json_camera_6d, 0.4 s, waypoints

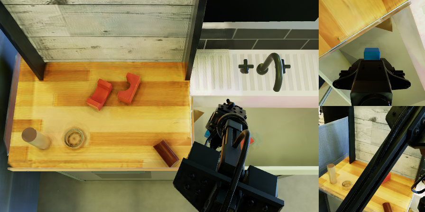R 135 67 767, 0 29 96, 51 -82 26, 29. Camera 817, 1 -30 -95
{"arm": {"position": [0.135, 0.067, 0.767], "rotation": [-0.863, -0.485, 0.145, 0.506, -0.824, 0.255], "gripper": 0.029}}

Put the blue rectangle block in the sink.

{"arm": {"position": [0.136, 0.080, 0.792], "rotation": [-0.872, -0.470, 0.137, 0.489, -0.829, 0.272], "gripper": 0.019}}
